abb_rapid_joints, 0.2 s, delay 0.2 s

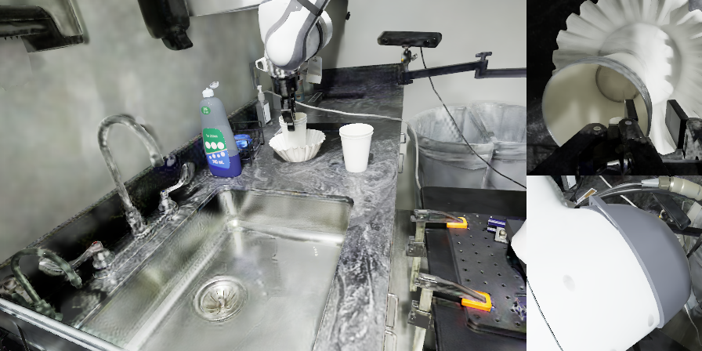R joints -14 21 -13 -114 -10 143 -30, 558 -316 118, 3 -23 -97, -17 96 -23, 30. Camera 280 523 412, 38 -80 -46, -92 -36 -14
MoveAbsJ [-14.2,21.5,-13.4,-114.4,-9.8,143.1,-30.3], vmax, fine, tool0;
g_MoveTo 29.6;

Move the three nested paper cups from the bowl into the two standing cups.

MoveAbsJ [-13.8,21.1,-13.2,-115.8,-10.0,144.5,-29.5], vmax, fine, tool0;
g_MoveTo 4.3;
